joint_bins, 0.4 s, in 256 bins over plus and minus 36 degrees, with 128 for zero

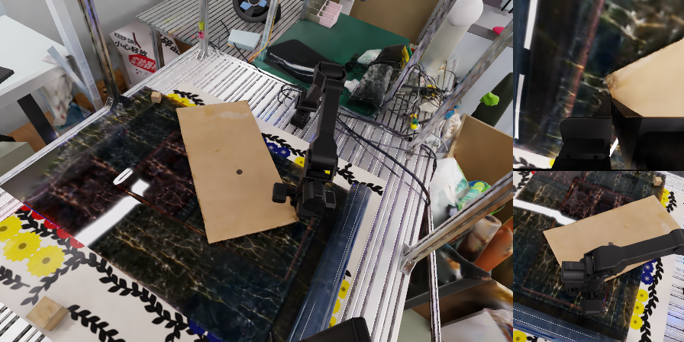R joints 24 124 89 -51 0 0, 384 168 15, 6 3 -100, 40 -91 0, 0. Camera 891 190 797, -57 -21 -79, -50 86 13

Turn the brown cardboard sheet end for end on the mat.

118 131 133 132 128 129 0
